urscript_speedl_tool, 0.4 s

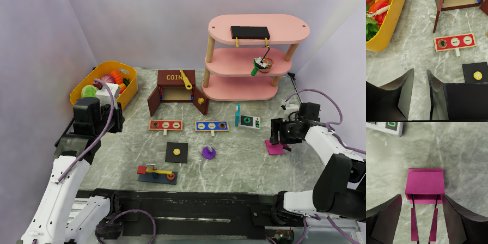R 413 776 427, -5 85 52, 100 2 7, 61. L -223 613 421, 15 50 85, 98 -1 -17, 18. Camera 846, 1 83 55, 100 -1 0

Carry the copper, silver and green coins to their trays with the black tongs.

speedl(in_tool([0.003, -0.001, -0.001, 0.00, 0.00, 0.00]), a=5) # right
rq_move(72) # right
speedl(in_tool([0.000, 0.000, 0.000, 0.00, 0.00, 0.00]), a=5) # left
rq_move(201) # left
